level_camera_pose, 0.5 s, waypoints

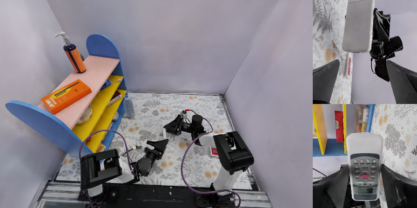R 75 739 419, -91 19 38, 24 97 9, 55. L 58 735 314, 44 4 90, 6 -100 2, 84. Camera 859, 1 77 64, 100 -1 0
R519685355409519538524597509055 L514684329544504590506400502084

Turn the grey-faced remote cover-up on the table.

R528681358411501546500600498039 L516681329545501589502400500084
